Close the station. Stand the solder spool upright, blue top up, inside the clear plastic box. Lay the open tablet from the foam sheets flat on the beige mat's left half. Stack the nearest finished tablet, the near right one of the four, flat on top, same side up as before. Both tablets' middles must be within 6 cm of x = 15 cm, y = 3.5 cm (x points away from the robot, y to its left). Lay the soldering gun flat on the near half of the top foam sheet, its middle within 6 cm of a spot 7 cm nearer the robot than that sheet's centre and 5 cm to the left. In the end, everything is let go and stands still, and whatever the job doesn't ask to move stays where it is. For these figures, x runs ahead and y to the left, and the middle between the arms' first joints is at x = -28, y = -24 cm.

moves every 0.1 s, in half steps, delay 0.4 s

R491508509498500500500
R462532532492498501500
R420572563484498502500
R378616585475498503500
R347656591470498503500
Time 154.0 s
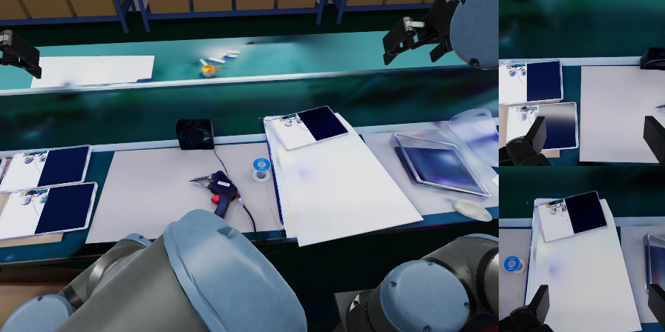C549 R576574382495587549599500511088 L395572367494587550599502510087

R325690583466498502500
R318718564462498498500
R321734536462500496500
R336738509465500492500
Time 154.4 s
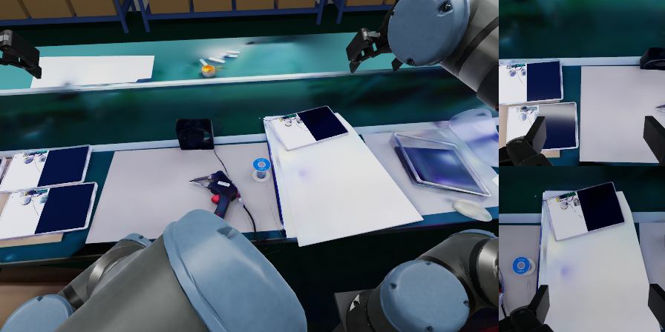C549 R561587393493592540599503512088 L395572367494587550599502510087

R359726484467502490500
R389700469473502491500
R422658465479502492500
R455602475487502494500
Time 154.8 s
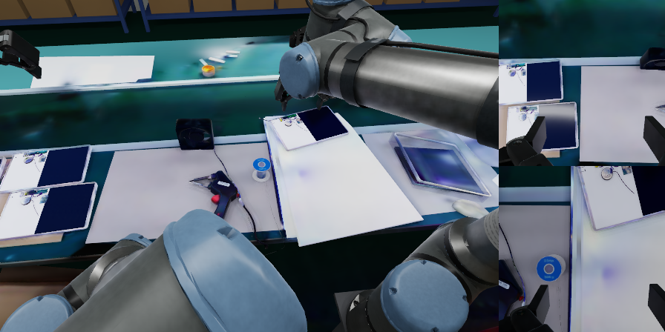C549 R529626404494598518599504512088 L395572367494587550599502510087

R479546488494500495500
R494512495
hold
hold
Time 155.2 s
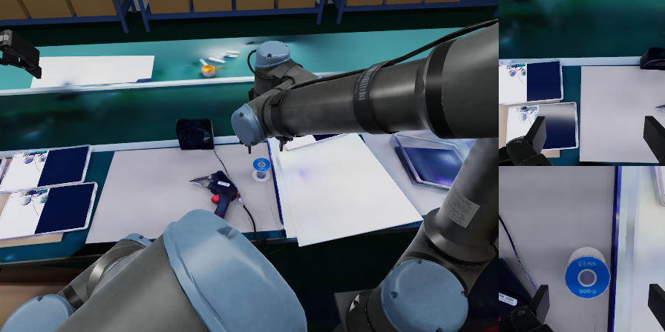C549 R510659400499600502599501510088 L395572367494587550599502510087

hold
hold
R500512500500500500493
R502524500500500500493
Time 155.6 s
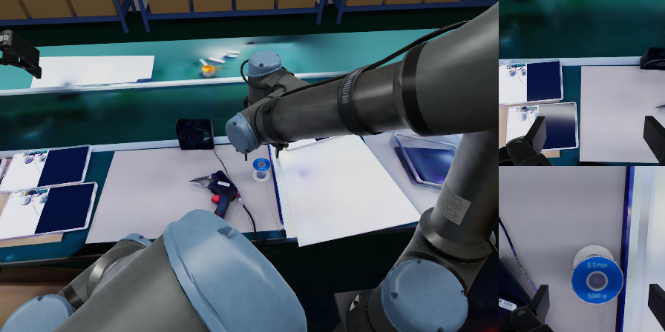C549 R509663399500600501599499510088 L395572367494587550599502510087

R502530500498500500493
R502532500498500500493
R502532500498500500493
R500532500500500500494
R502528498
R500528500
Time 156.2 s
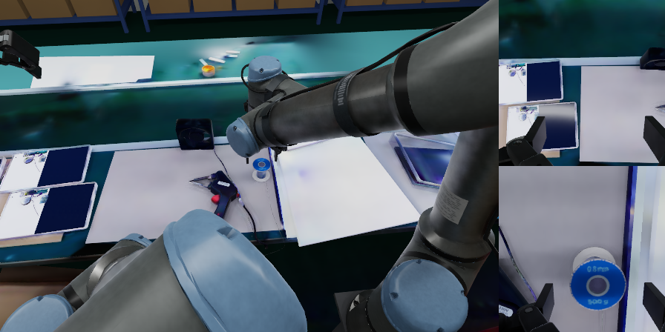C549 R509666399500600501599500510080 L395572367494587550599502510087

R502518500500500500461
R500510500500500500461
R502502498500500500462
R500502500500500500477
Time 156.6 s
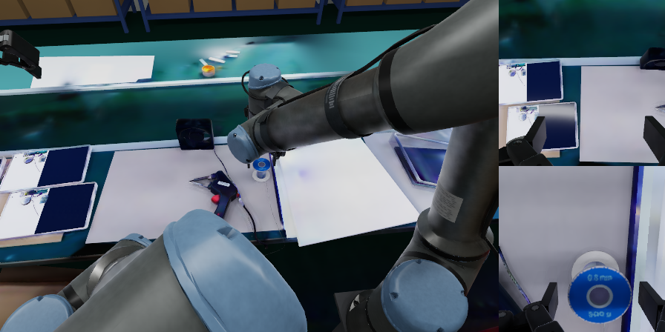C549 R509671399500600501599500510074 L395572367494587550599502510087

R500502500500500500477
R500502500500500500477
hold
hold
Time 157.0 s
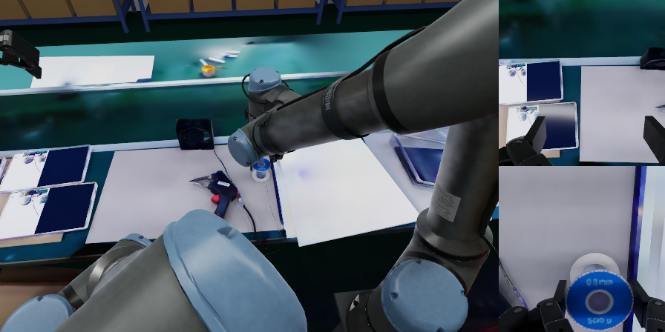C549 R509673399500600501599500510058 L395572367494587550599502510087

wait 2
R500494500
R500488500
R500478500
R498468502
R498466502
R498466502
R498466502
R498466502
R498466502
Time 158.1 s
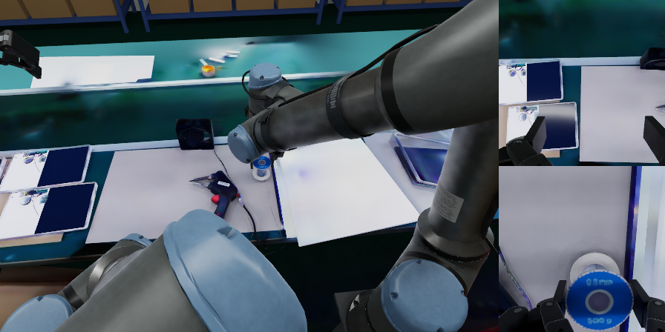C549 R509669398500600501599500510058 L395572367494587550599502510087

R498466502
R498466502
R498466502
R498466502
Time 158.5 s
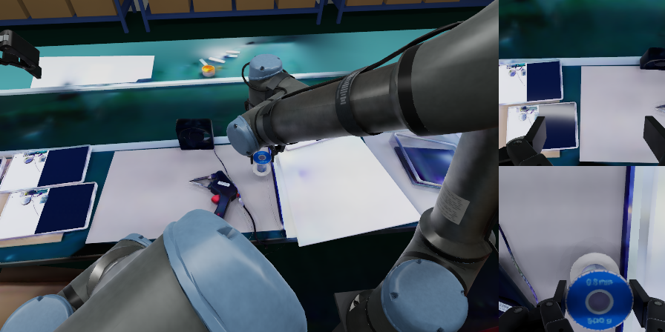C549 R509664398500600501599500510058 L395572367494587550599502510087

R498466502
R498478502
R498490502
hold
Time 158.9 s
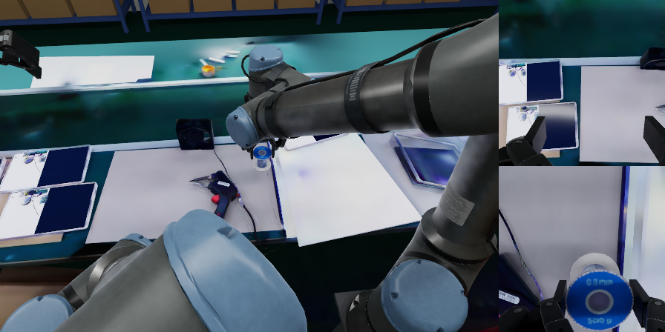C549 R509658398500600501599500510058 L395572367494587550599502510087

hold
hold
hold
hold
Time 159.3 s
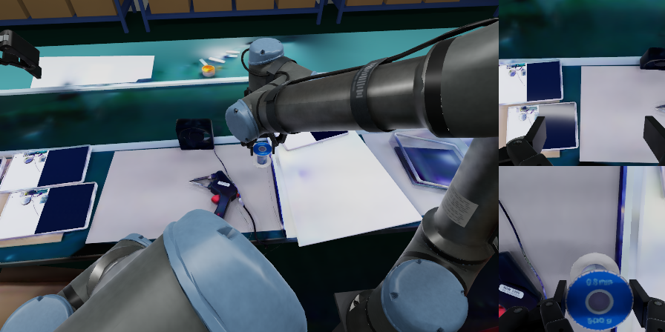C549 R509655398500600501599500510058 L395572367494587550599502510087

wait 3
R509498505
R534498520
R570498542
R612500563
R648502575
R684504578
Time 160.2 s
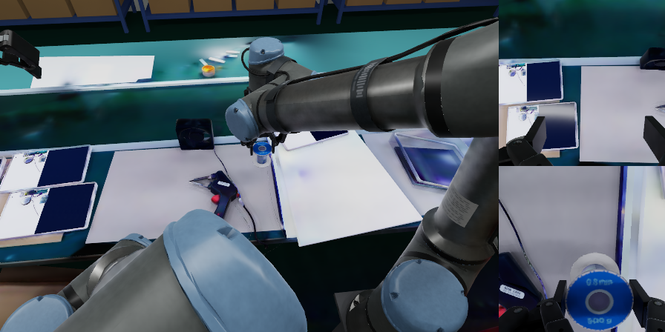C549 R510655399500600501599500510058 L395572367494587550599502510087

R713504573
R739504560
R757502544
R767502521
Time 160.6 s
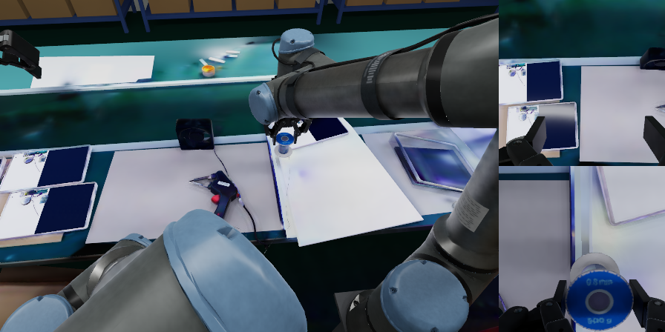C549 R530654410500600501599500510058 L395572367494587550599502510087

R770504497
R763506472
R745504452
R722504439
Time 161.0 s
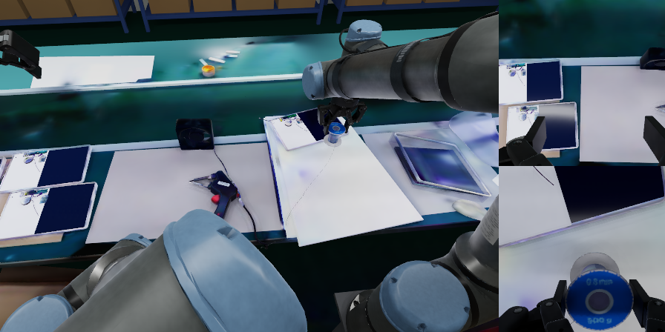C549 R573655421500600501599500510058 L395572367494587550599502510087

R693504432
R659504434
R617504443
R571502462
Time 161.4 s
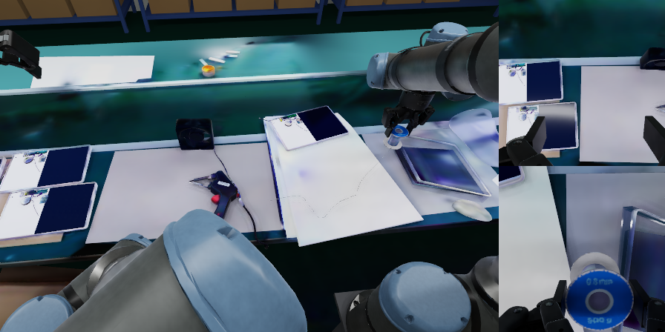C549 R619655416500600501599500510058 L395572367494587550599502510087

R530504483
R507502495
hold
hold
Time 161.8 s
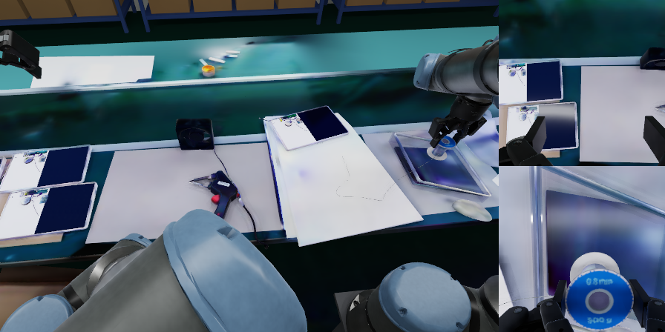C549 R646655405500600501599500510058 L395572367494587550599502510087

hold
R500514498
R500526498
R500530498
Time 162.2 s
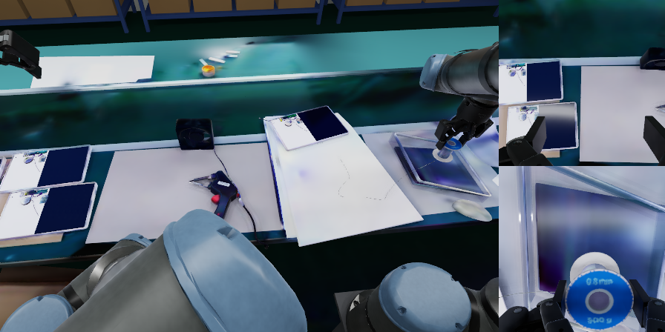C549 R648655404500600501599500510058 L395572367494587550599502510087

R500530498
R500532498
R500530498
R500530498
R500532498
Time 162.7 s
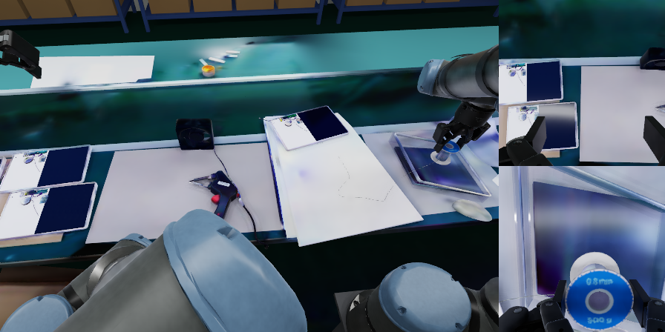C549 R648659404500600501599500510058 L395572367494587550599502510087

R500532498
R500526498
R500524498
R500522498
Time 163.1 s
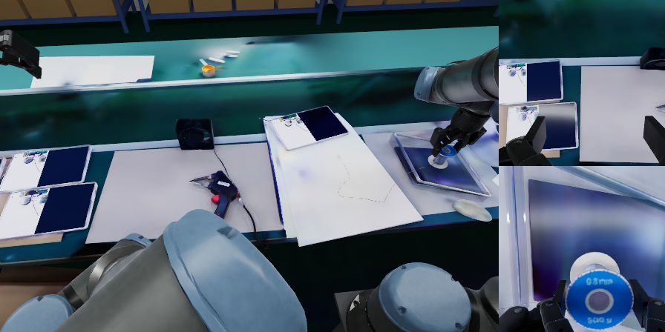C549 R648663404500600501599500510058 L395572367494587550599502510087

R500518498
R500512498
R500510496
R500506496498500500518
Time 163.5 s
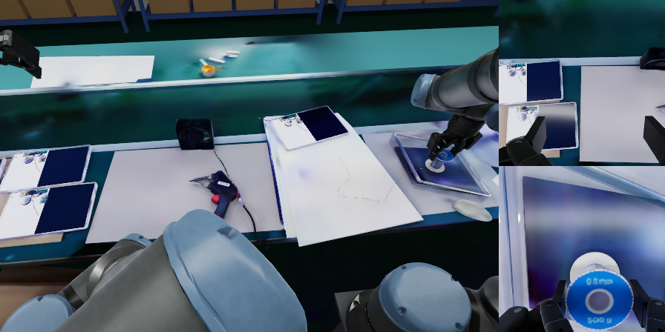C549 R648668404500600501599500510058 L395572367494587550599502510087

R500504498498500500518
R500504498498500500518
R500502500500500500512
hold
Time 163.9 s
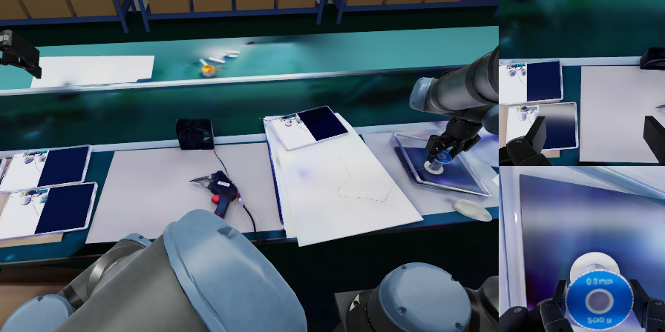C549 R648670404500600501599500510058 L395572367494587550599502510087

hold
hold
hold
hold
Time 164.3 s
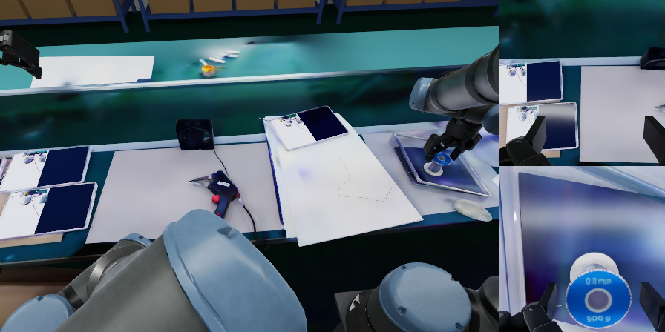C549 R648670404500600500599500510076 L395572367494587550599502510087

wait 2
R500494500
R500488500
R500476500500500500508
R502466504502500500508
R502472504502500500508
R502472504
R500470502
R500472504
R500472502
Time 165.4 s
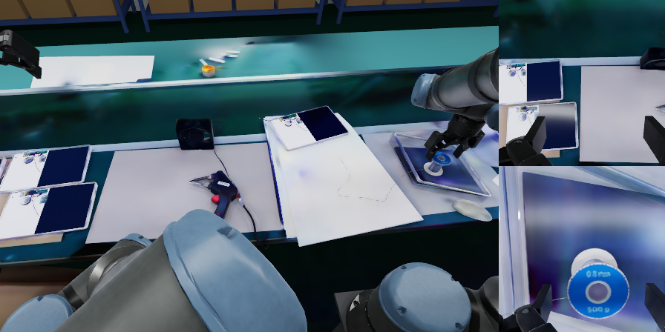C549 R648667403500600500599500510083 L395572367494587550599502510087

R502470504
R500470504
R502484504
R500494502
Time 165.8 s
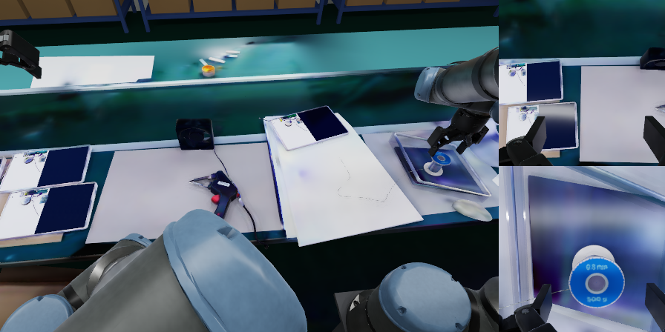C549 R648663403500600500599500510084 L395572367494587550599502510087

R500496504
R500496504
R500496502
R500496502
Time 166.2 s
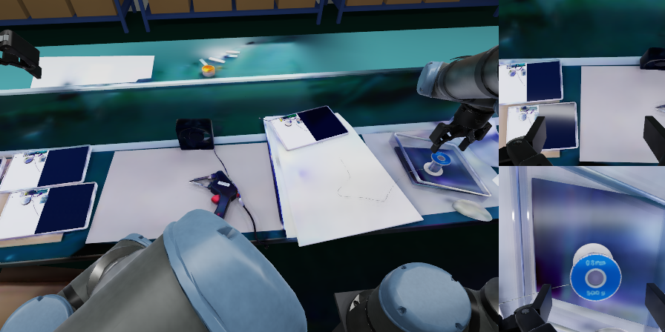C549 R648660403500600500599500510084 L395572367494587550599502510087

R500496502
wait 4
R496500504
R479502512
R455502523500504500500
R428504534
R403506541500506500500
R378508546498506500500
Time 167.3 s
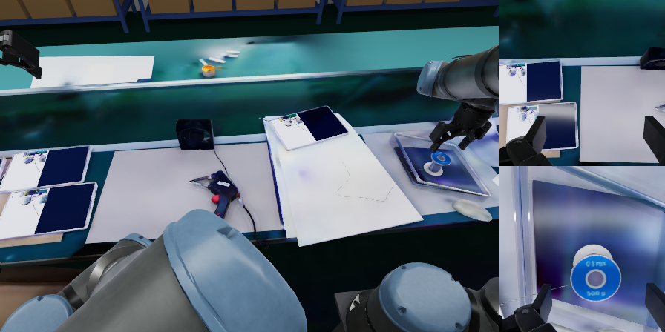C549 R648659404500600501599500510084 L395572367494587550599502510087

R358508548498508500500
R338508544500508500500
R321508538500508500500
R306510528500508500500
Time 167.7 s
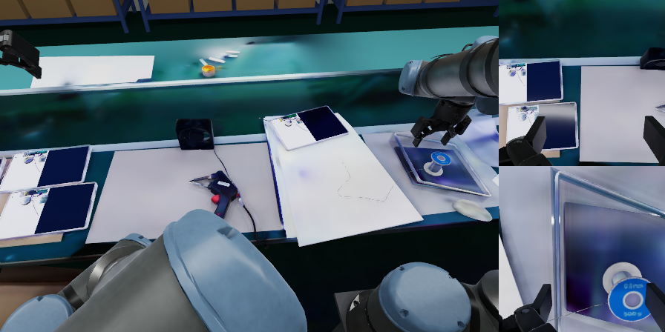C549 R634660410500600501600500507084 L395572367494587550599502510087

R293510516498508500500
R284512501500510500500
R280510487500510500500
R280510469500512500500
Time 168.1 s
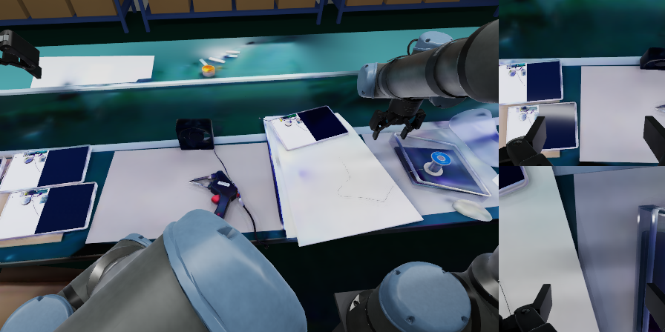C549 R605661418500600501600500502084 L395572367494587550599502510087

R282510451500510498500
R288512435500510498500
R298512420500510500500
R311510408500510500500
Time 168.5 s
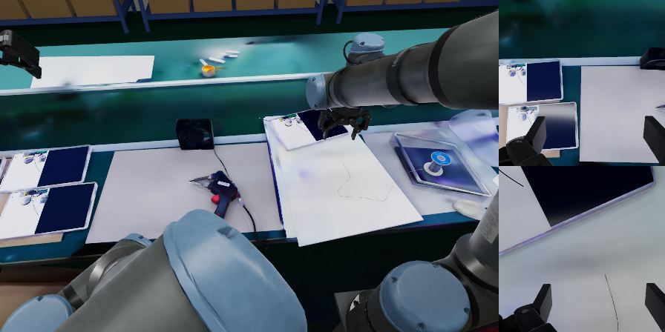C549 R566662419500600501600500496084 L395572367494587550599502510087

R325510397500510500500
R341510393500510500500
R360510391500510500500
R378508391500508500500
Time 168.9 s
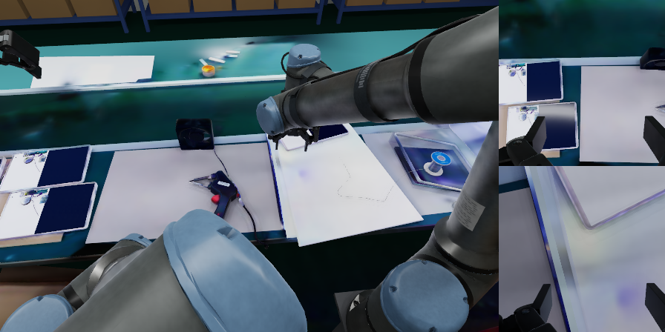C549 R528664407500600501599500490084 L395572367494587550599502510087

R395508395500506500500
R414508404500506500500
R431508414500506500500
R448506428
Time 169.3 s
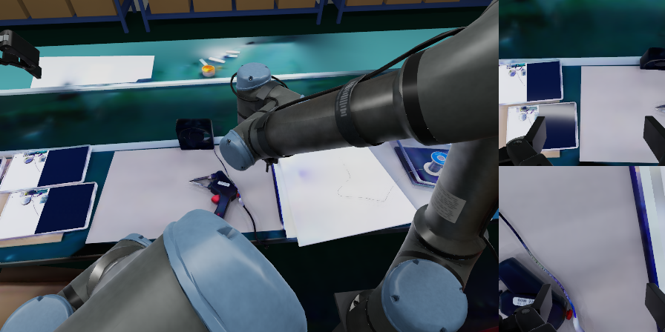C549 R499665388500600501599500484084 L395572367494587550599502510087

R464504448500504500500
R480502467
R491502487
R498502496
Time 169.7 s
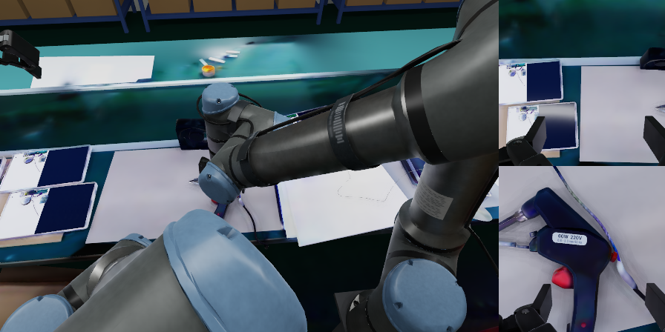C549 R484666371500600501598500480084 L395572367494587550599502510087

hold
hold
hold
hold
